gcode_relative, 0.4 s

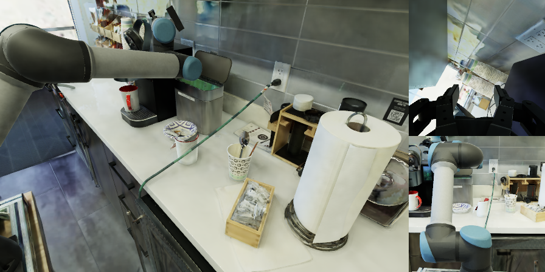R 795 380 420, 45 89 -7, 39 -27 -88, 49. Camera 225 -577 555, 55 63 -55, 75 -66 1

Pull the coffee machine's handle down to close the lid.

G91 G1 X-15.8 Y3.2 Z-2.6 A-0.5 B-0.9 C0.1 S0.2
